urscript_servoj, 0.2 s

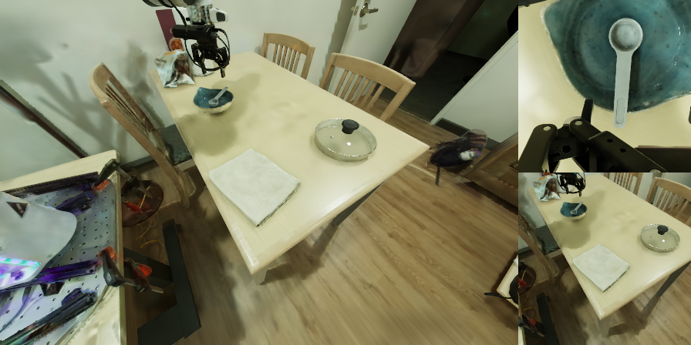R joints 17 42 22 -83 -17 123 5, 606 400 115, 1 1 -100, -63 78 0, 88. Camera 391 -364 405, 31 54 -78, 87 -50 0
servoj([0.2895, 0.7251, 0.3826, -1.4520, -0.2964, 2.1502, 0.0787])
rq_move(0)

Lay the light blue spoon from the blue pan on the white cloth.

servoj([0.2883, 0.7398, 0.3697, -1.4830, -0.3014, 2.1965, 0.0959])
rq_move(28)
